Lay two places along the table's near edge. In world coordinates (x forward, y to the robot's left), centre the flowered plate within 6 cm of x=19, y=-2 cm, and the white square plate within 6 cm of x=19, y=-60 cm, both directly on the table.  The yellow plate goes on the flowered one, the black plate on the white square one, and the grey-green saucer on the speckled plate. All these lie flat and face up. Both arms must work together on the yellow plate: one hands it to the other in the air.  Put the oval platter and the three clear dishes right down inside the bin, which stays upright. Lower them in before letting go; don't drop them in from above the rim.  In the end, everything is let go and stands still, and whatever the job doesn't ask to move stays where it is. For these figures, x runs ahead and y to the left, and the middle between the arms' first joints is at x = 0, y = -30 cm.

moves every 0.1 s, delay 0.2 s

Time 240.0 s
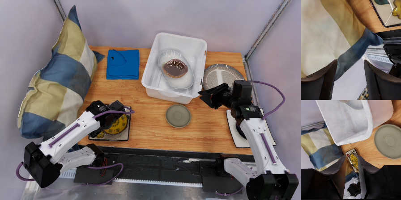C562 R560684358458558569538581455025 L422699322442576529551561440050

R503504457500474508500
R503509457501475509500
R499513458502474510500
R496526465502477509500
R494538473502482508500
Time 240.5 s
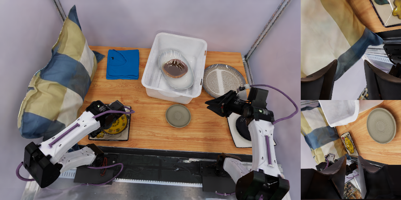C562 R565685346440556557542583463025 L422699322442576529551561440050

R489541478502486507500
R488544486502490506500
R488542495505493505500
R489544500506495504500
R490534502506496504500
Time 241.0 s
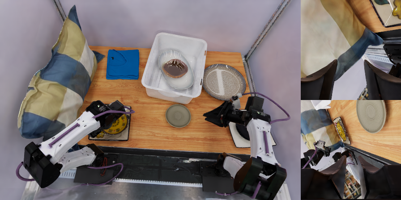C562 R564699337429554546542584467025 L422699322442576529551561440050

R491531504506497504500
R491529505506498503500
R490531503504498503500
R491528502503498503500
R493523503504498503500
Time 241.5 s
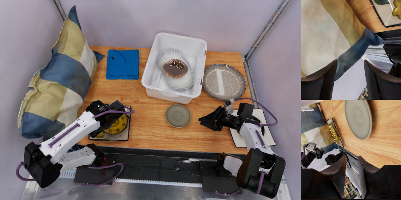C562 R562713337428552546542585469025 L422699322442576529551561440050

R495517502504499502500
R495514500503499502500
R495512499503498502500
R495513498502498502500
R494515496
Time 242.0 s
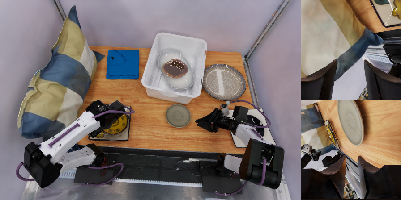C562 R561720339427551547542586471025 L422699322442576529551561440050

R494514494
R494513494
R495511495
R495509494
R495507494
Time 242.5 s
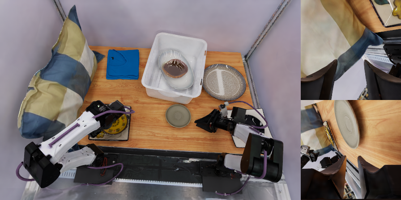C562 R560724339427550547542587472025 L422699322442576529551561440050

R496506493
R496505493
R496506492
R495506492
R496505493
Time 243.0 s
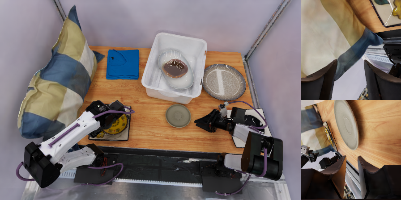C562 R560725340427550547542587473025 L422699322442576529551561440050

R497501496
R498498499
R499498500
R499498499
R499498499
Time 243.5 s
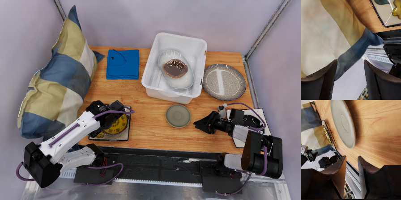C562 R559727338427550546542587472025 L422699322442576529551561440050

R499499499
hold
hold
hold
R499502500
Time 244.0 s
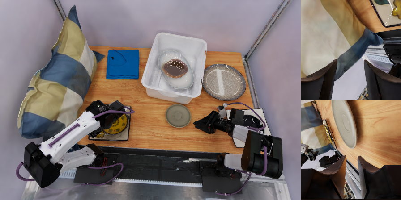C562 R559726338426549546541587473025 L422699322442576529551561440050

R497503501
R495506502
R493507503
R494508505
R495508507502502499500
R496509510503503498500
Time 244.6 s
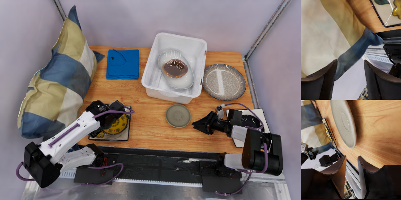C562 R557728337424548544540588473025 L422699322442576529551561440050

R496509511503504498500
R496509513503504497500
R496508514503504497500
R496507516503504496500
R495507516503504496500
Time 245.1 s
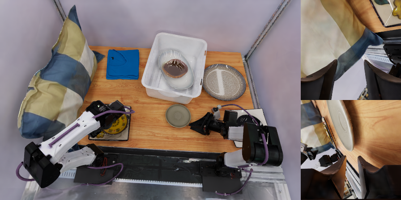C562 R553731338423547543538588472025 L422699322442576529551561440050

R494506516503504496500
R494505516503504497500
R494504516503505497500
R495503517503505497500
R498502515503505497474
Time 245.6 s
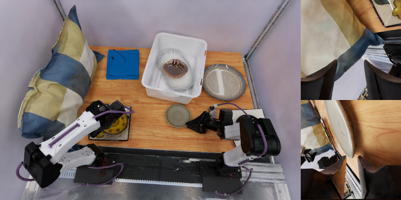C562 R549733340423547543539588473025 L422699322442576529551561440050

R501501513503505497474
R504500512503504497484
R504502510503504496494
R504502510503504496494
R504502510503504496494
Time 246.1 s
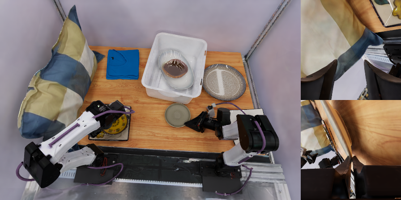C562 R548733341423547543538588472006 L422699322442576529551561440050

R505497508503504496494
R505493505502503497494
R505486501502503497494
R505479496
R504474492
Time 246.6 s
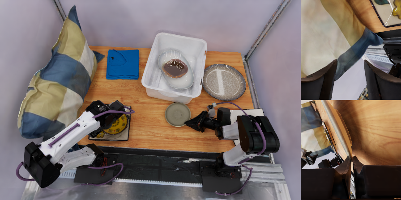C562 R548732342425547545539588473006 L422699322442576529551561440050

R503472487
R499474481
R496477477497498501495
R496485481496498501495
R497493486495498502495
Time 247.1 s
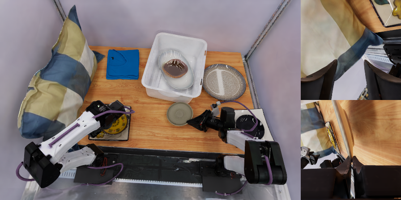C562 R549722340428548550541588476005 L422699322442576529551561440050

R497499491495498502495
R497499494497498502495
R497496496499498502495
R497496497499498503495
R497495497500498503495
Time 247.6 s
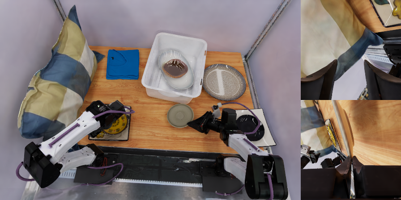C562 R549721337428550549542587473005 L422699322442576529551561440050

R497495498500498503495
R497495498501497502495
R497495498501498502495
R498496499
R499497500
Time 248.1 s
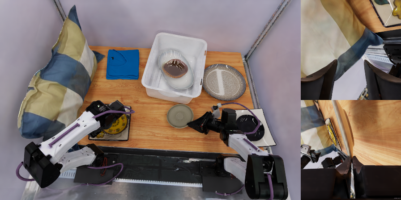C562 R549721336428550548541587472005 L422699322442576529551561440050

R499497501
R500498501
R500498501
R500498501
hold
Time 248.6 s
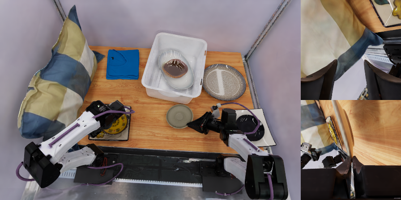C562 R548720336426549547540587473005 L422699322442576529551561440050

hold
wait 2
R504506496
R507511491500499500495
R515519483
R522528475
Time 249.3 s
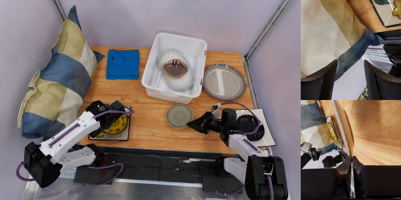C562 R548720336426548547540588474005 L422699322442576529551561440050

R523529473
R528520482499503500495
R532508492499507500495
R527502497499507501495
R526494505499509501495
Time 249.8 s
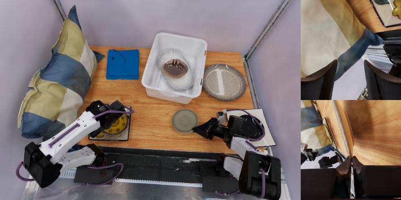C562 R558726331429548552539587472005 L422699322442576529551561440050

R525488511500510502495
R526486514499511503495
R531484517499514503495
R531483518499515503495
R529485516498514503495
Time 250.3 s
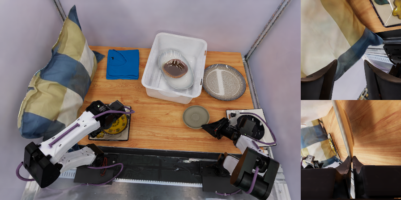C562 R570724336440549564535587466005 L422699322442576529551561440050

R530486519498515504495
R532486522498517504495
R533488523497517504495
R534490531498516502495
R535492538499515500495
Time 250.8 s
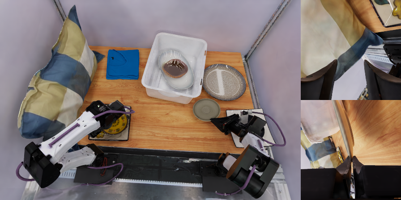C562 R581718343451547574526588461005 L422699322442576529551561440050

R536493542499514499495
R534496546500512498495
R531497549501509497495
R527499552501507497495
R521499539502505497495
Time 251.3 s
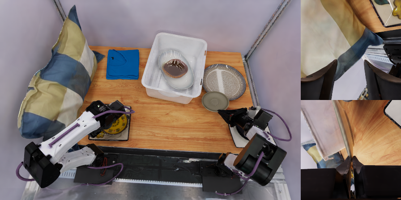C562 R592716355461548579517588455005 L422699322442576529551561440050

R521499540502507496495
R522499541502508496495
R523501549502509497495
R521500540502508497495
R523500540502511496495
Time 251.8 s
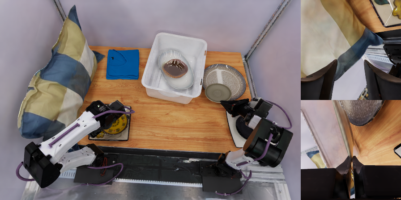C562 R598717369463548580515587454005 L422699322442576529551561440050

R524499542502513496495
R526499550502515496495
R523499542502513496495
R525501542502515496495
R526502542503516496495
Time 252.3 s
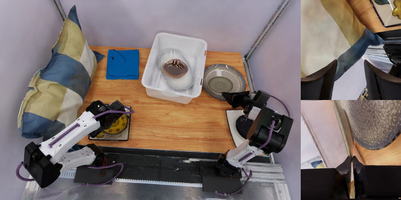C562 R603718383470549582511587452005 L422699322442576529551561440050

R527503545503517496495
R523510535503514496495
R520513524504511496495
R517514516504509496495
R515510512504507495495
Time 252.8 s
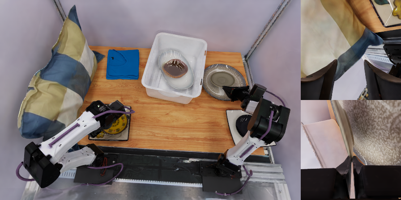C562 R608722394480551584505586449005 L422699322442576529551561440050

R513507510504506495495
R511506508504505495495
R510507507504504495495
R509511506503504496495
R509510505503504496495
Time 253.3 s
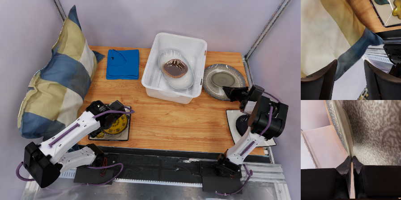C562 R609726397483550585504587450005 L422699322442576529551561440050

R508512503502504496495
R508514502501504497495
R507514500500504497495
R507514499499504497514
R507513498498504498510
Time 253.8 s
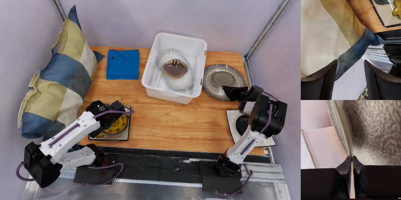C562 R610727398484547587505588453005 L422699322442576529551561440050

R506513498498504498509
R506513498498504498500
R506513498498504498500
R506512497497504498500
R505509497498503498500
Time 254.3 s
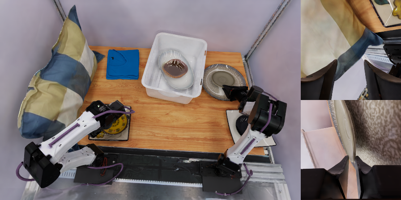C562 R610728398484546587505589454015 L422699322442576529551562440050

R504504499
R502502500
hold
hold
hold
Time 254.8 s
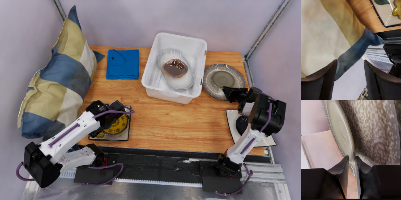C562 R612730398488548587505588452015 L422699322442576529551562440050

hold
R501497496
R501494492
R502487482
R502476474
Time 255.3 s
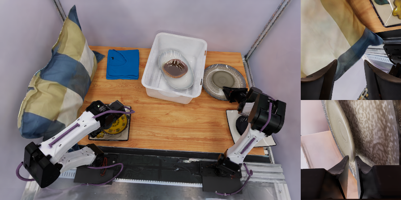C562 R611731398488549587506587452015 L422699322442576529551562440050

R492460466
R481449462501499500500
R469468465495497495500
R466493470488497491500
R467522473480496487500
